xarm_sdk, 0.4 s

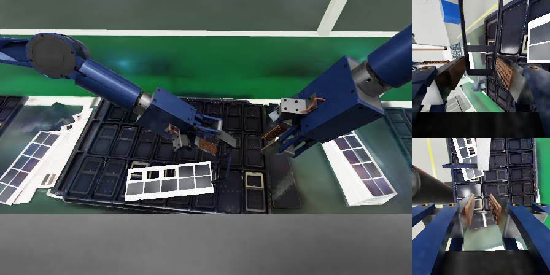R 223 -119 204, 10 37 -93, 98 -17 4, 25. L 242 -30 160, -12 -79 -60, 11 59 -80, 48. Base. Head 0 57. Camera 22 2 533, 55 1 -84, 0 -100 -1
right.set_servo_cartesian([223.0, -118.5, 204.2, 177.5, -22.2, 80.9])
right.set_gripper_position(282)
left.set_servo_cartesian([242.1, -29.7, 159.9, -127.0, 0.9, 170.8])
left.set_gripper_position(538)
base.move(0.0, 0.0, 0.0)
head.move(0.0, 57.3)

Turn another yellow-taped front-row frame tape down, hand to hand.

right.set_servo_cartesian([218.0, -134.0, 189.8, 178.2, -12.1, 82.2])
right.set_gripper_position(298)
left.set_servo_cartesian([234.8, -36.1, 142.9, -138.1, 2.9, 172.0])
left.set_gripper_position(483)
